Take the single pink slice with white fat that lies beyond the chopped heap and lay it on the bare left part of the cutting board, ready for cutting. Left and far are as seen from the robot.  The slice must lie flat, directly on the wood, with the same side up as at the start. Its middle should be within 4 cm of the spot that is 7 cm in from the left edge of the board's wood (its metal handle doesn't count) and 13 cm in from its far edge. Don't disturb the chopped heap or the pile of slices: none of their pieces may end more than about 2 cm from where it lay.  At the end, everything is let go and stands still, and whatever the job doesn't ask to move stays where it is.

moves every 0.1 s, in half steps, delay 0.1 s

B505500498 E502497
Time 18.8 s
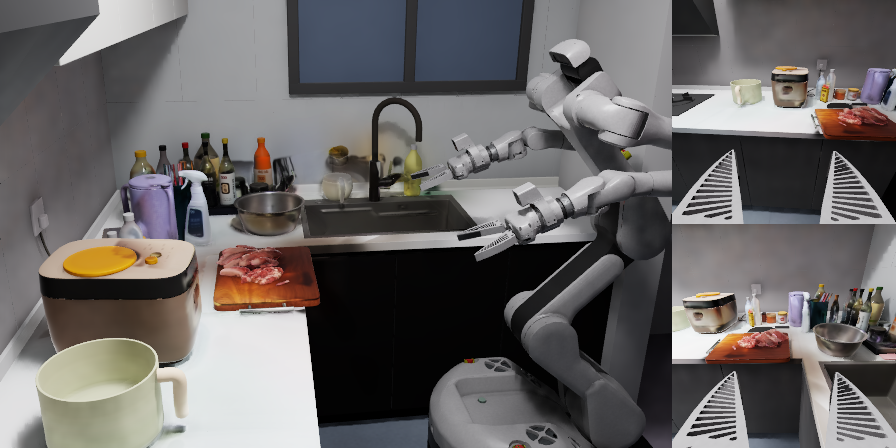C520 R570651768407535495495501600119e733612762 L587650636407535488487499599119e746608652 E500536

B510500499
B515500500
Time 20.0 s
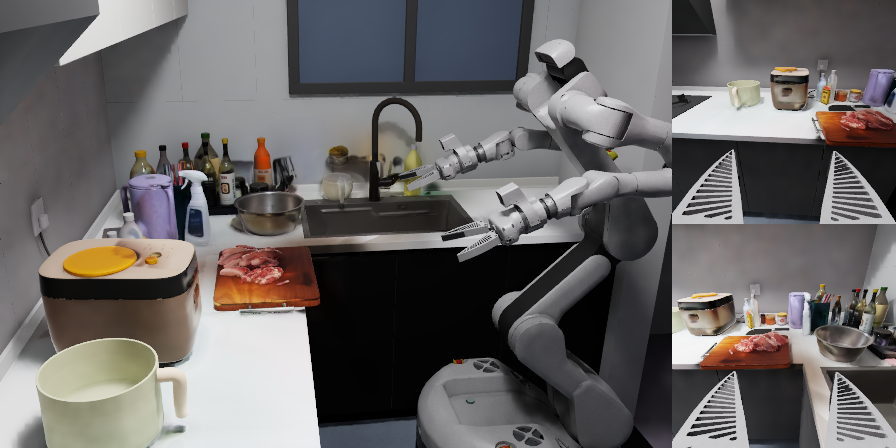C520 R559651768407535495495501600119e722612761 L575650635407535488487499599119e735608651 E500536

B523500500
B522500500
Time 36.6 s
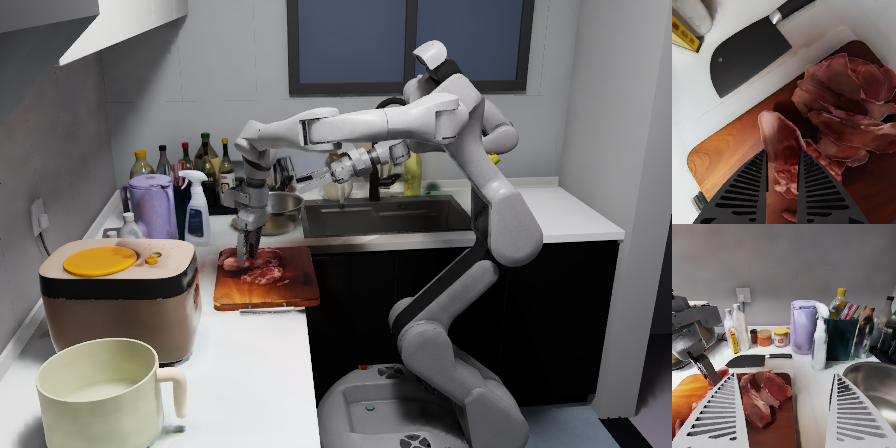C520 R473651760407535495495501600119e637612753 L440686704484598508549500587040e493569638 E500536

L534504435
L536508433
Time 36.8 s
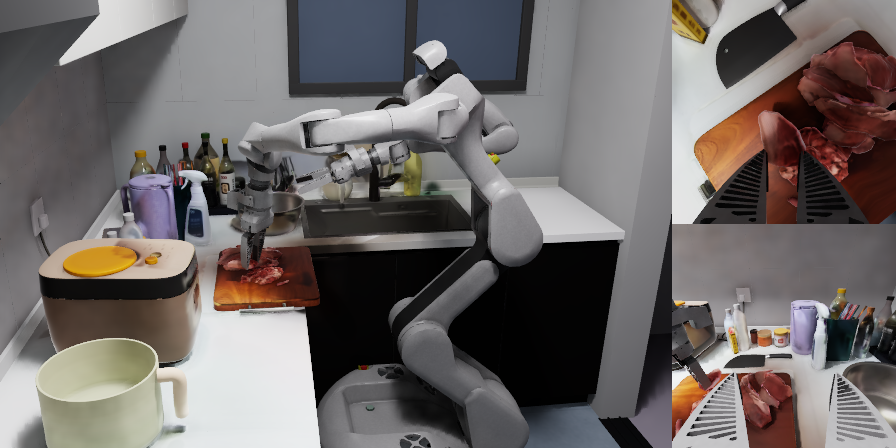C520 R473651760407535495495501600119e637612753 L443686698484598509549500587040e495568630 E500536

L534512433e522488430
L530514436e522488440
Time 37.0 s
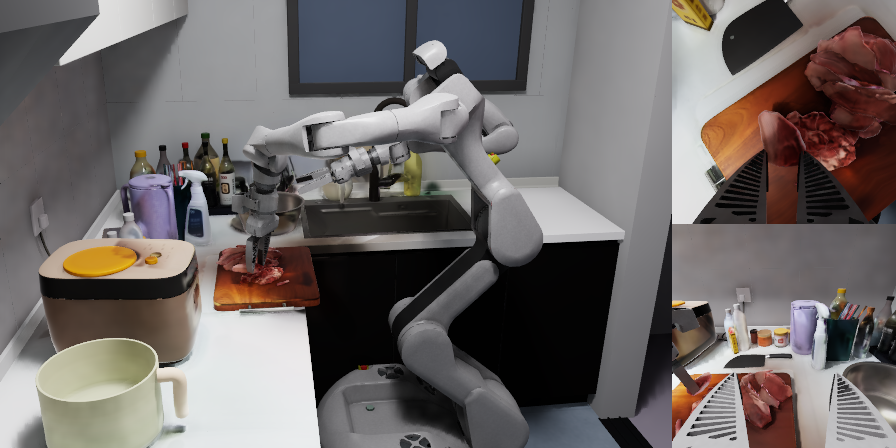C520 R473651760407535495495501600119e637612753 L448687692485598509549500587040e496568623 E500536

L518514453
L513522465
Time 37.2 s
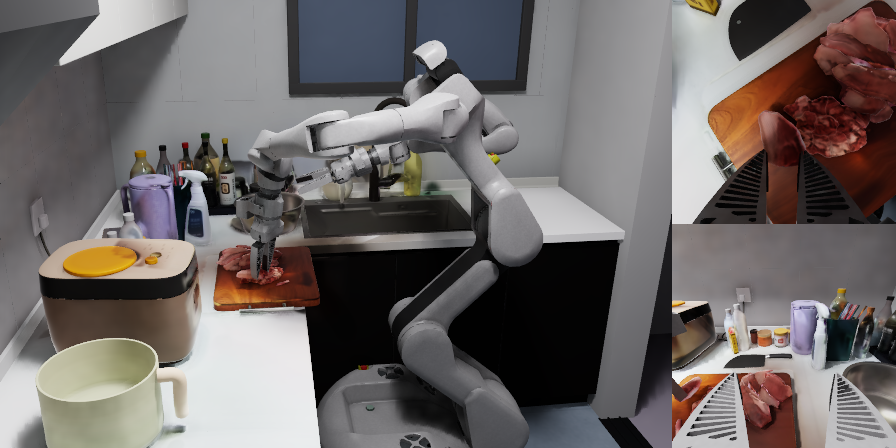C520 R473651760407535495495501600119e637612753 L451688686485598509549500587040e498567617 E500536

L513524471
L512522477
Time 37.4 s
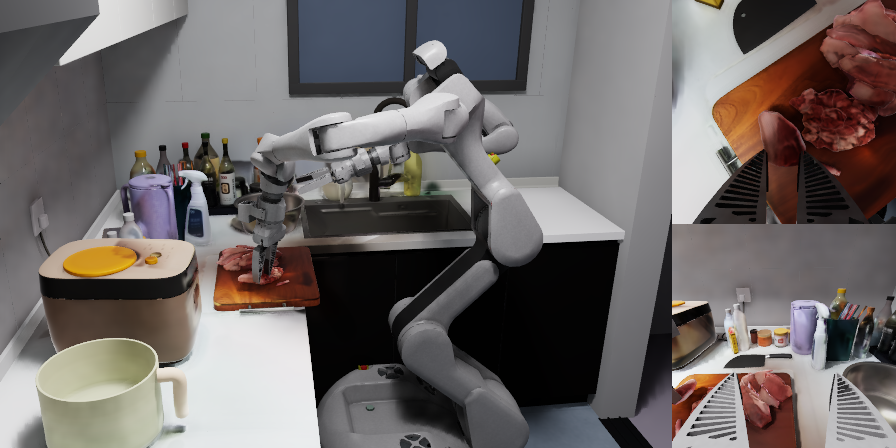C520 R473651760407535495495501600119e637612753 L452690683484598509549500587040e500568614 E500536

L505514486
L503516492
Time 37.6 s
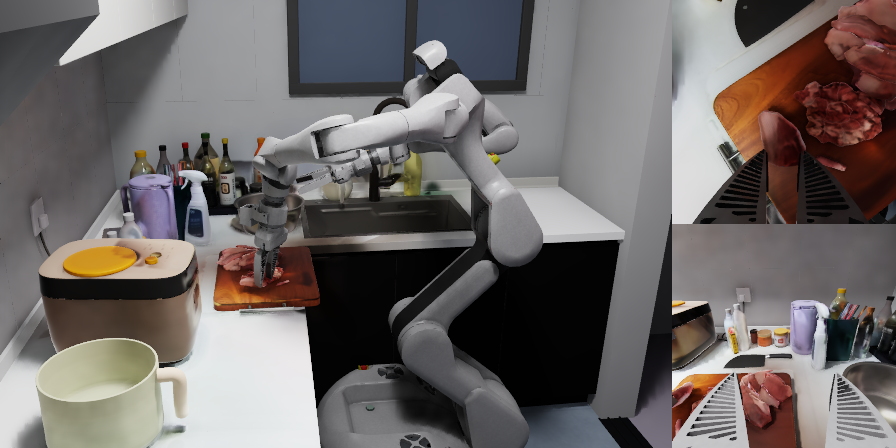C520 R473651760407535495495501600119e637612753 L453692681484598509548500587040e500569612 E500536

L500518496e500496504
L500518496e498496504
